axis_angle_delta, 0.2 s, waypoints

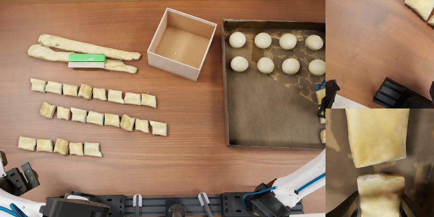R 281 -528 20, -1 1 -100, -5 -100 -1, 40. L 67 433 128, 17 8 -98, 50 -87 1, 94. Camera 38 27 919, 29 0 -96, -2 -100 -1

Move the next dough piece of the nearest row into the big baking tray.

right position: 0.0 0.0 0.8; rotation: -0.95 -0.32 0.00 0.7; gripper: 4.6
left position: 0.0 0.0 0.0
